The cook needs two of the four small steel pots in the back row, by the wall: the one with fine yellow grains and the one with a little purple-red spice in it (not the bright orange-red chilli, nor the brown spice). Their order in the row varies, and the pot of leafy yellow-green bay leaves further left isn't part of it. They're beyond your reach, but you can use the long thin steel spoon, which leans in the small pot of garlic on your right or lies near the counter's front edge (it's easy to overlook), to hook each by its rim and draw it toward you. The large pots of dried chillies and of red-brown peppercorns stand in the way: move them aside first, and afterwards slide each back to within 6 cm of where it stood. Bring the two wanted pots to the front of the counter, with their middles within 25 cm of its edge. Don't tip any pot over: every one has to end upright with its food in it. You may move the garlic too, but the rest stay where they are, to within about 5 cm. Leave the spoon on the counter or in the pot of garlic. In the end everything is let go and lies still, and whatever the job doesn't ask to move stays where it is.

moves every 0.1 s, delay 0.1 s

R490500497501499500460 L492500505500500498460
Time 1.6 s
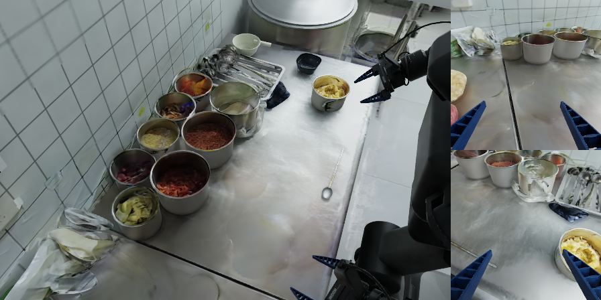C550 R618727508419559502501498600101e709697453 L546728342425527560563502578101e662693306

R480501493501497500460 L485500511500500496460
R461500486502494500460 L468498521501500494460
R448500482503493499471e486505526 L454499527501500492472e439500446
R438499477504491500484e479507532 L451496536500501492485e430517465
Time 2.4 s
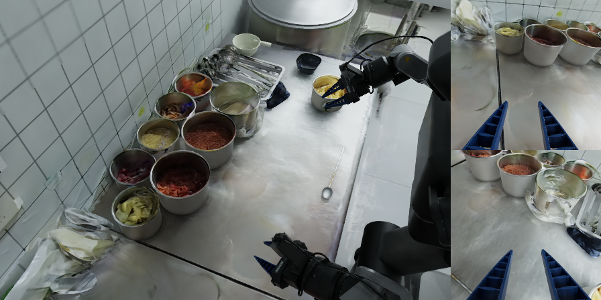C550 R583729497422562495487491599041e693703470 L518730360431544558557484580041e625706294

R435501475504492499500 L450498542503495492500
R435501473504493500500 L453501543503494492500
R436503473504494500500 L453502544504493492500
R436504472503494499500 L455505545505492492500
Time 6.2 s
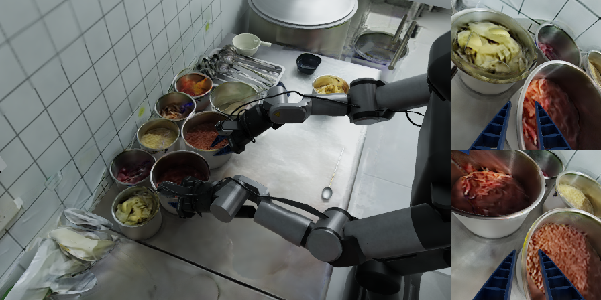C550 R487751459427568491465475590029e603693460 L454750412430560539513458590029e559696352

R501502500499500499487 L500501500500500500487
R501501500499500500488 L500500501500500500488
R500500500500501500490 L500499500500500500490
R500500500500500500493 L500499500500500500493
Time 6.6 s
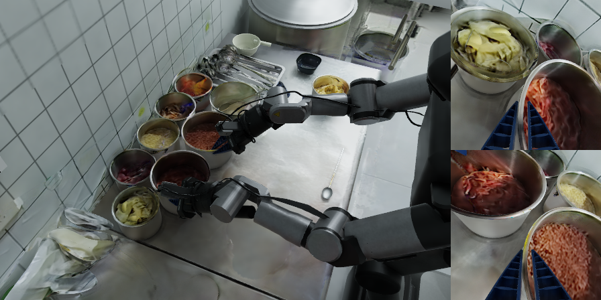C550 R488751459427568490465476590012e603693460 L455750412430561539513458590012e559696352

R500501500500500500495 L499499501500500500493
R500500501500500500495 L499500500500500500494
R500501500500500500495 L500500500500500500495
R500500500500500500495 L500500500500500500495
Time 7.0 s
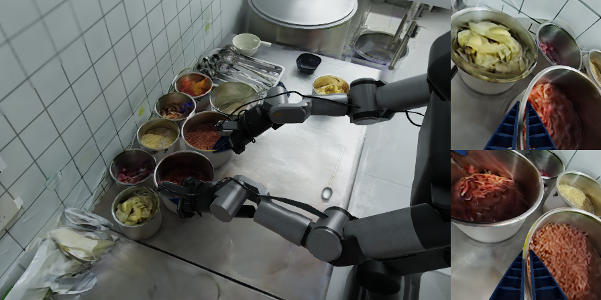C550 R488751459427568490465476591006e604694460 L454750412430561538513458590008e559696352

R500500500500500500504 L500500500500500500495
R505499495 L503498494500502500504
R510498489500498500500 L506496487500504500500
R518497479500495500500 L509495474500506500500
R523495472500494500500 L511495465500508500500
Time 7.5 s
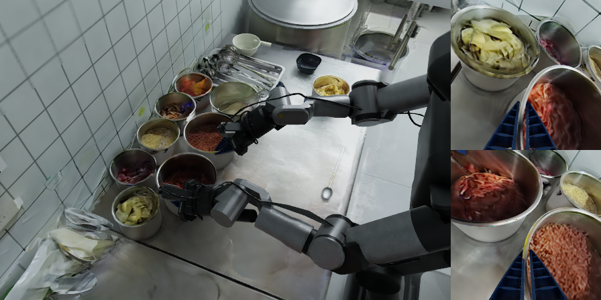C550 R491751456428568489464476590006e607697461 L457750409433561542517458589008e560698346

R526496466500493501500e524518511 L509495458501510501500
R528496464500493501500e524516511 L507495455501510501500
R530497463500492501500 L502496455500509501500
R529497462500492501500 L499496459500508501500
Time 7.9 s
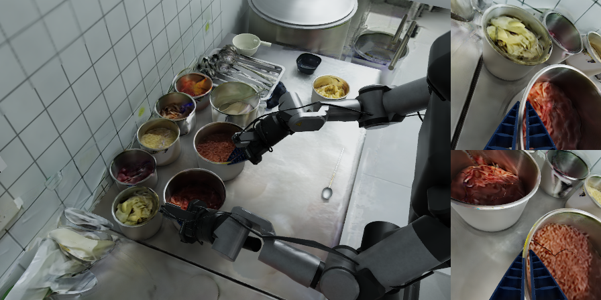C550 R502751443429569483456476587006e616704464 L462749392440561551531458586008e562700329

R530497462500492501500 L497496470501505500500
R530497462499492501500 L497496478501503500500
R530497462499492501500 L498496490
R530498462499493501500 L497496496
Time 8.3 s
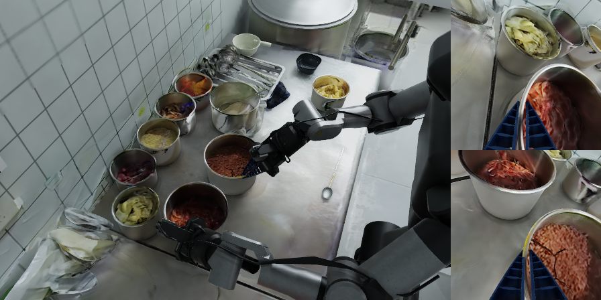C550 R514750429431569476447476582006e624710464 L462749381445561556537458583008e562698323

R531498461499492501500 L498496500
R531498461499492500500 L498496500
R531498460500492500500 L498496500
R531498461500492500500 L498496500
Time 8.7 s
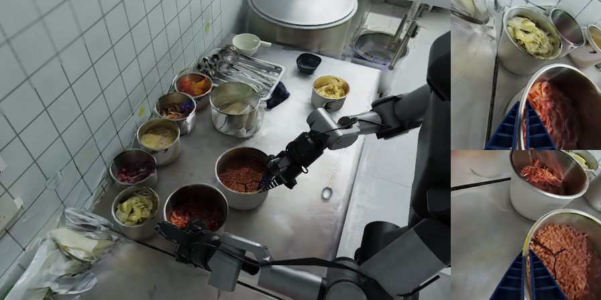C550 R526750415434568470440475576006e630714463 L462749381445561556537458583008e562698322

R530498461499492500500e510505498 L498497500
R527498465499493500500e508503499 L498497500
R520499475499495501500 L498497500
R514499482499497501500 L498497501
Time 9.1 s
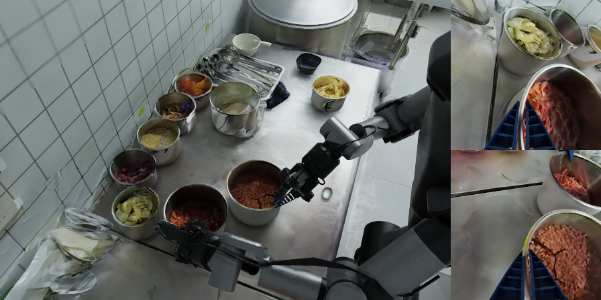C550 R537750402437568464433475570006e634716461 L462749381445561556537458583008e562698322

R507499490499498500531 L499498501500500501528
R504499493499498499531e498499502 L499499501500500501528
R501499498500499500520 L503505500499501499518
L503507499
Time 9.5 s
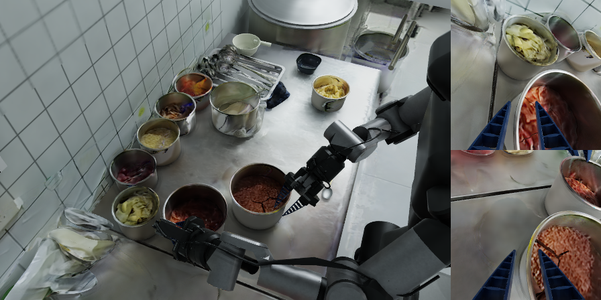C550 R539750398438568462432476569034e635716461 L460747381443560557538458582034e561698322

L502504500
L502502500
L501502500
L501502499
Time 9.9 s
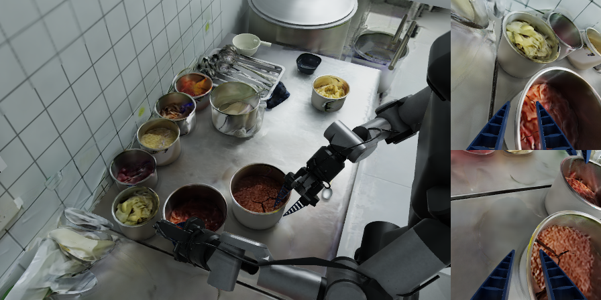C550 R539750398438568462431476569035e635716461 L461748381444560557538458582035e561698322

hold
hold
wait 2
R504490502 L503490497
R507480504 L507480493
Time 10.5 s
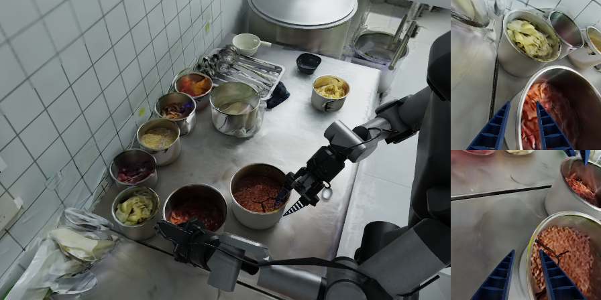C550 R539750398438568462431476569035e635716461 L461748381444561556538458583035e561698322

R512465513500500501495 L518467492499503501494
R516456521500500502495 L529461493498505502494
R515463537499499506500 L543475509496513504491
R513476549497498508500 L554494525494520505494
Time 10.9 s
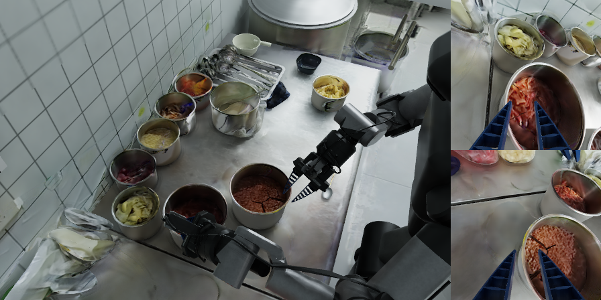C550 R545737402438568461431476568032e635714466 L469736379446561558541459581030e565697312

R515487560498498508500 L560503533494522504500
R515487560498498508500 L559502533494522504500
R515488561498499508500 L559502532494521504500
R514488561498499508500 L559502533494521505500
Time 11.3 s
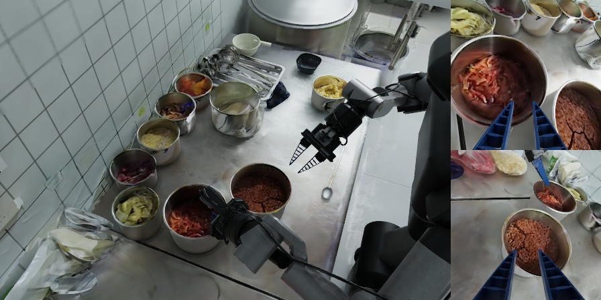C550 R550727422432557454430469565031e653706484 L492734391461563567567469568025e570699307

R515490561498499507500 L560502533494522505500
R514491562498499507500 L559502532494522504500
R514492560498499507500 L558501532494522505500
R509497542499501504500e522490499 L534499520496513503500
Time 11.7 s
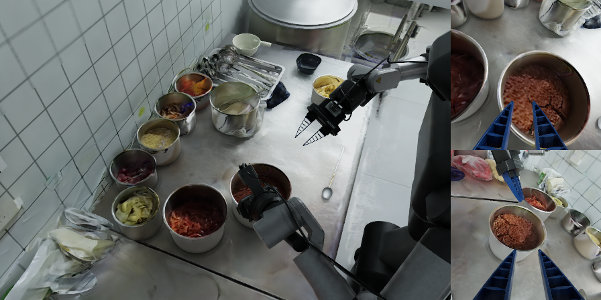C550 R557720446427544447432462562031e672688497 L520735406481568571589481542025e571700307

R509494544498501505500e520506490 L534499521496513503500e496505513
R513489550497498507500 L547500528495518505500e493505518
R513487561496499507500 L561499536495522505500
R513487558496499508500 L559500534494522505500
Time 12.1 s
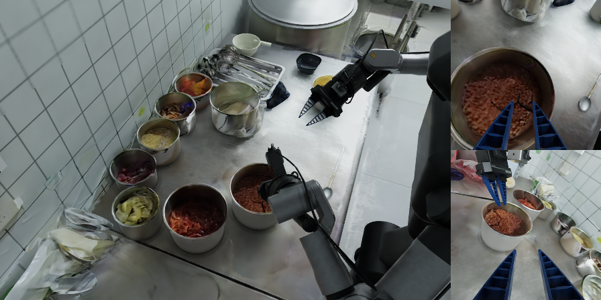C550 R562716465426535443433457561031e679688495 L538736416494572569597488521025e569701313

R512487555497499508500 L559499535495523505500
R508490542498500506500 L558499534495523505500
R505491530498500504500 L558500534494522505500e478487542
R503496514 L558502534494522505500e479483546
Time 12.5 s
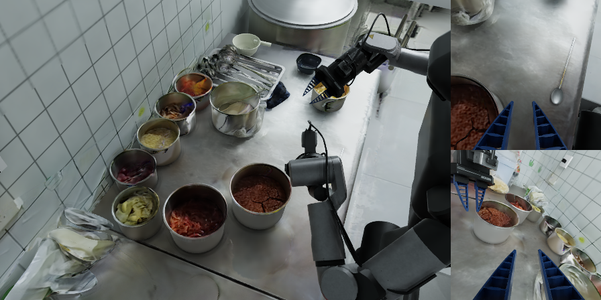C550 R566711483424526440436453561031e678691493 L563736430510578561599495490025e563701328

R500499506e497505498 L558506533494522505500
L551514529495518504500
L543521525497514504500
L531532518497509502500e502497526
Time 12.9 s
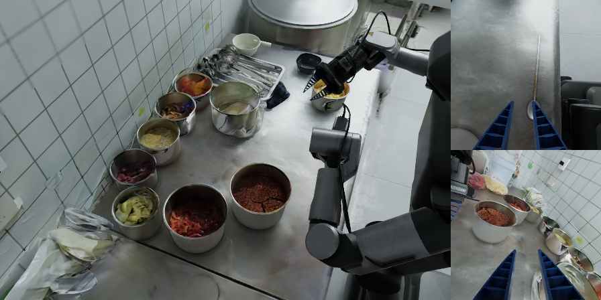C550 R566711486424525440437453561031e677692493 L585740443521583551593499463025e559698346

L525537515498505501500e503499518
L515543510
L515545509
L510537505
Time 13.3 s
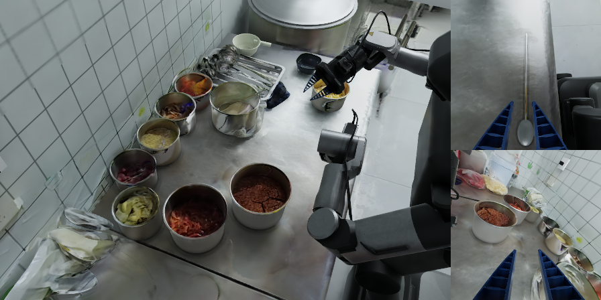C550 R567711486424525440437453561031e677692493 L594756449523585548590500457025e562700354

L508528503
L503514502
L501505500
hold
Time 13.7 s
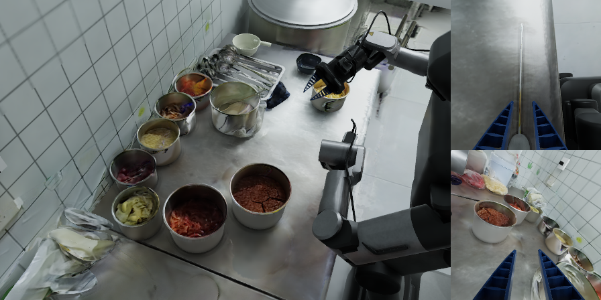C550 R567711486424525440437453561031e677692493 L597765449523585547590500457025e566704354

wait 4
L499506502501501500495
L497513503501502500495
L498518501499502500500
L499518501
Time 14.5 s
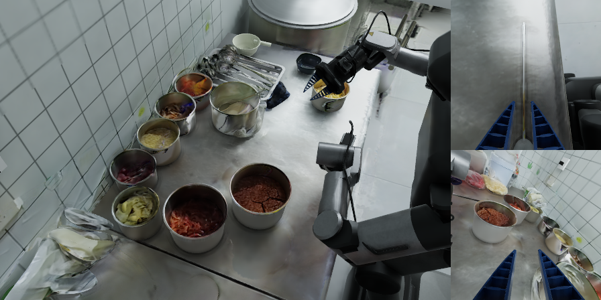C550 R567711486424525440437453561031e677692493 L596769451523585548589501455021e567704355

L501516500
L501514499
L502508499
L501503499e497497500
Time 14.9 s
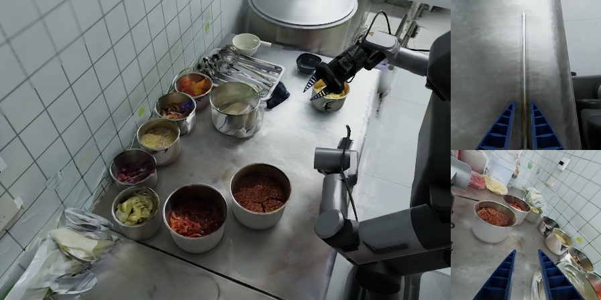C550 R567711486424525440437453561031e677692493 L596774451524585547589501454021e568705356

Le496496500
hold
hold
hold
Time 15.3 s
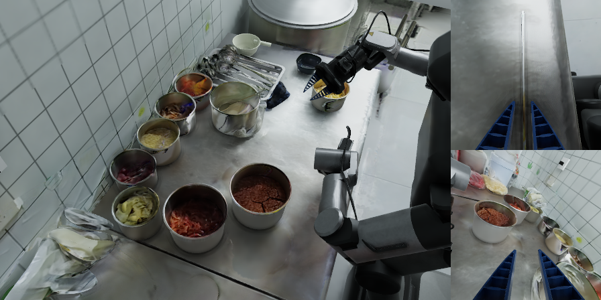C550 R567711486424525440437453561031e677692493 L596775451524585547589501454021e568705356

L500502498500500499500
L500503498
L500502498
L501502499
L501503500
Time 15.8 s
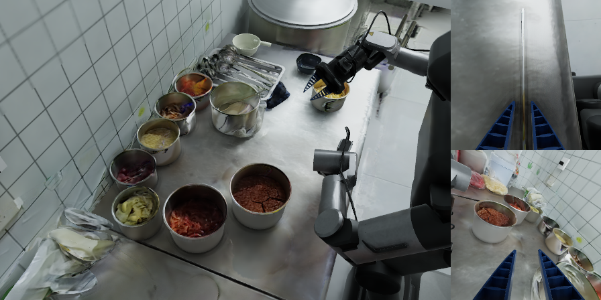C550 R567711486424525440437453561031e677692493 L596775451524585547589500454021e568705355

L501504500e496496502
L501503500e496495503
L499503499
L499504499
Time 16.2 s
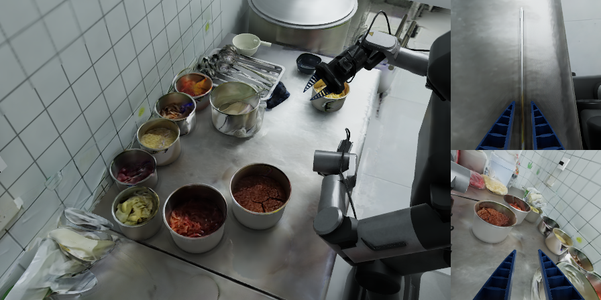C550 R567711486424525440437453561031e677692493 L596776451525584548589500454020e567704356

L500500500
L500500500
hold
hold
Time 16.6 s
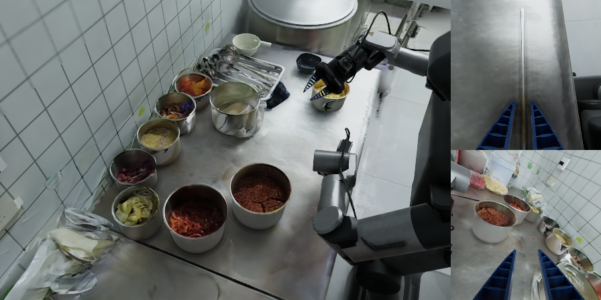C550 R567711486424525440437453561031e677692493 L596776451524584548589500454020e567704356

hold
L500500500501500500480
L500500500501500500480
L500501499500500500492
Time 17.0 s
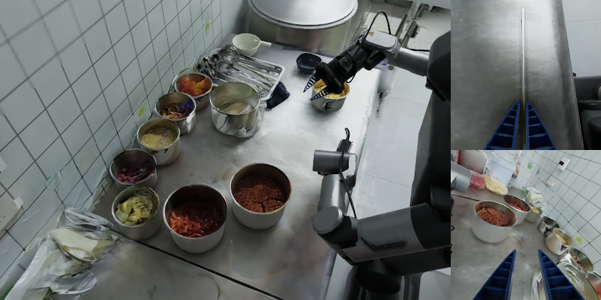C550 R567711486424525440437453561031e677692493 L596776451524584548589500454008e567704356

hold
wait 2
L500490500
L500480500
L500460502
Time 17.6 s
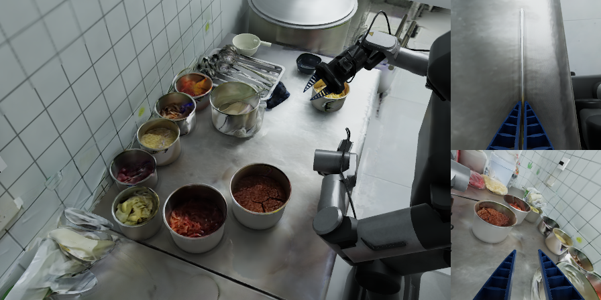C550 R567711486424525440437453561031e677692493 L596775450524585547589500454004e566703356

L500446502
L493438502503501500497
L486437498504502501497
R497500491 L468449490508504503497
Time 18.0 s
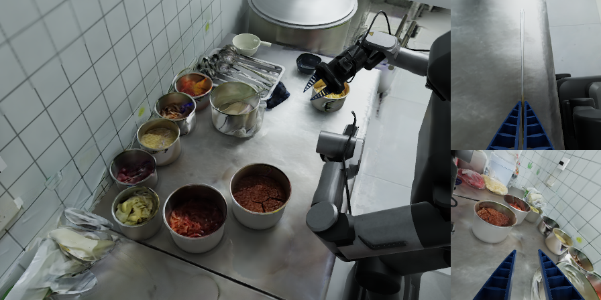C550 R567711486424525440437453561031e677692493 L595754450525584548588500453004e560696354

R495501482 L455460485511506504497
R494502472 L444475478511506504497
R493504469 L444480478512507504497e496495452
R492504466 L441485476512506504497e501498455
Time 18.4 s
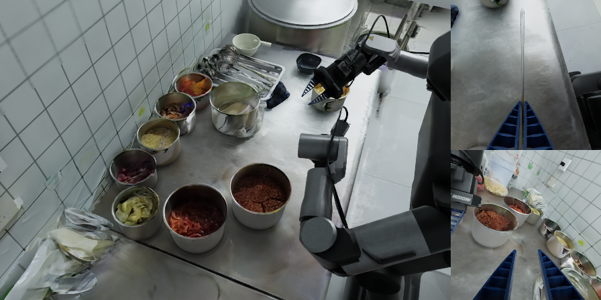C550 R564711480423525441437452561031e678693492 L579740444526579556583511446004e553689342

R493504466 L441485477512505503497
R493503465 L440485476512505503497
R493503466 L440484477512505503497
R493503465 L440485477512505503497
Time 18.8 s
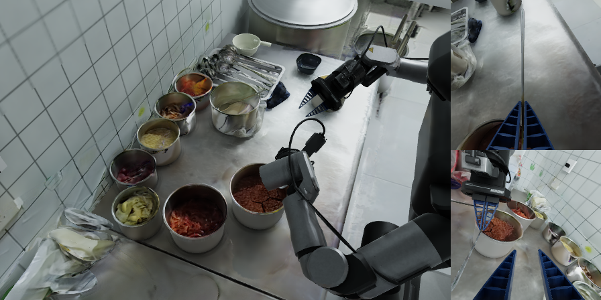C550 R560712465423525441437452561031e678695490 L553734432529569567574528439004e553687325

R492503465e497509494 L441484476512505503497
R491501465e495509495 L444485478512505503497
R491499466 L447485480511505503497
R493500470 L462487487508503502497
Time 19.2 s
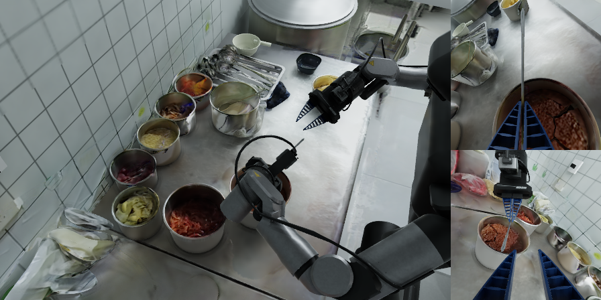C550 R556713452423525441437453562031e677698489 L530729422533559574565543437004e553685324

R495500475 L474489493506501501497
R497500486 L489494499504501500497
R500499494 L495496501
L500496502
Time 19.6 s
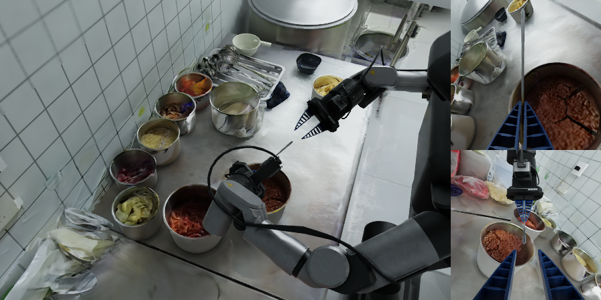C550 R555713445424525440437453561031e675698489 L521727419534554577563548439004e551684328

L499496502
L499497502
L499497502
L500498501
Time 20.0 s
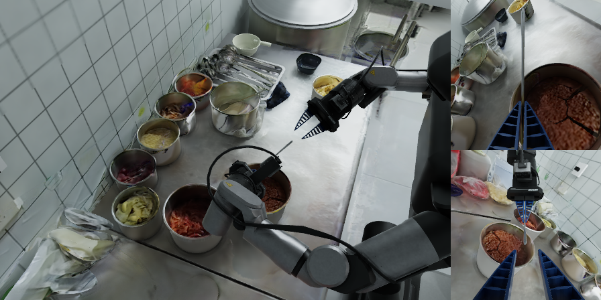C550 R555713445424525440437453561031e675698489 L521726419534554577563548439004e551684328

hold
hold
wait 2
R495502495501500500491
R491503490501499500491
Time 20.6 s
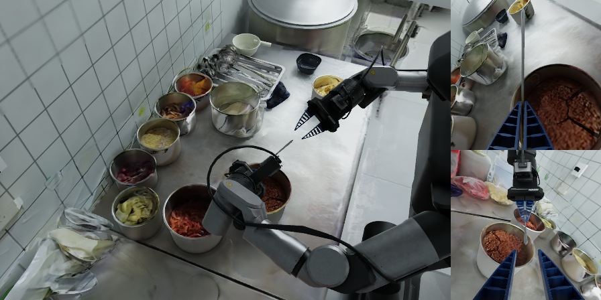C550 R555713444424525440437453561031e675698489 L521726419534554577563548439004e551684329

R486502486501499500495
R483504486
R482504485
R481505485
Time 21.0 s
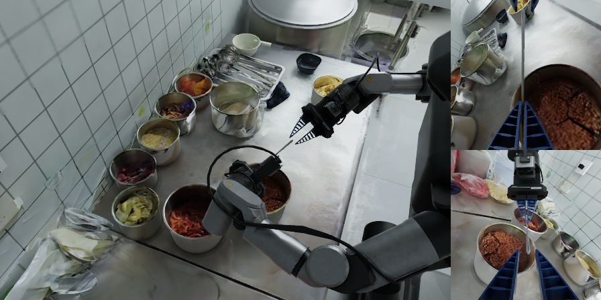C550 R550715440424526441436452560023e670700489 L521726419534554577563548439004e551684329

R483503488
R486502489
R492501494
R497499498
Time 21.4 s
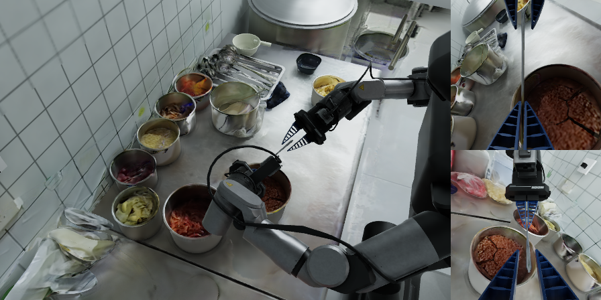C550 R544718435424526441436452560023e663702488 L521726419534554577563548439004e551684329

R499499501500500500477
R499499500500500500477
R499499500500500500490
R499499500500499500494
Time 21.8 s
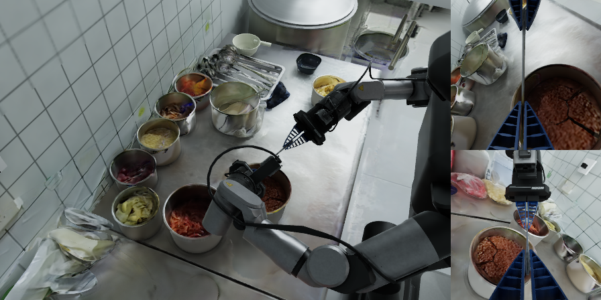C550 R543718434424526440436452560007e662703488 L521726419534554577563548439004e551684328

R499500500500499500494
R500500500500500500494
hold
hold
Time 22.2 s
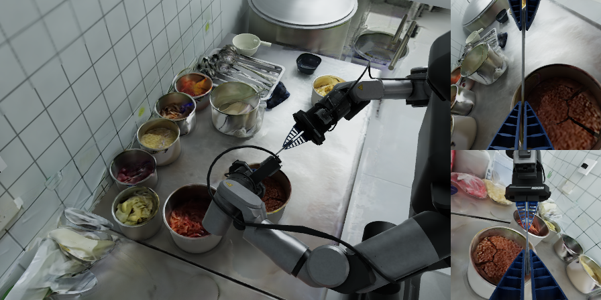C550 R543717435424526440436452560007e662703488 L521726419534554577563548439004e551684328

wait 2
L500500500500500500531
L500500500500500500531
L500500500500500500522
hold
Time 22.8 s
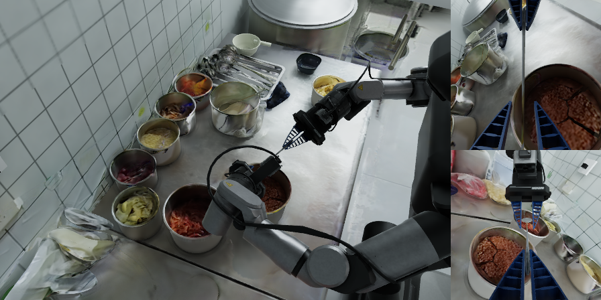C550 R543717434424526440436452560007e662703488 L521726419534554577563548439032e551684328

hold
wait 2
L497494492
L493489484
L487482467499497500500
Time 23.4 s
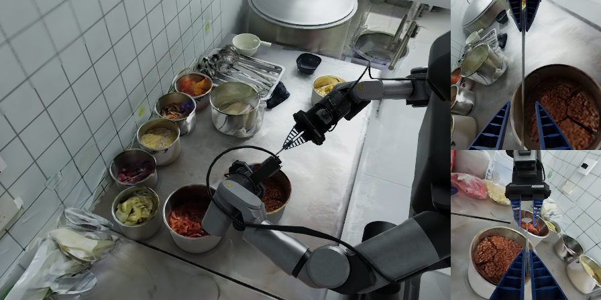C550 R543718434424526440436452560007e662703488 L520724417534553577563548439034e551683326

L484477455499494498500
L491488446498483493540e516486440
L501501445497474489540e532489423
L511516444494471487540
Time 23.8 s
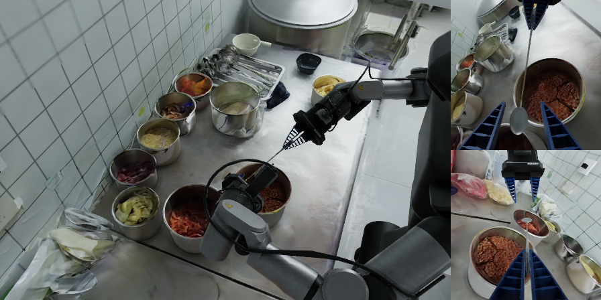C550 R543718434424526440436452560007e662703488 L515716403526552582573545448048e553678313

L513517449495470487534
R490500507504502500494 L514517451495470488522
R481500513508505501494 L514518450495470487508
R475499516511506501494 L512515460496476489500
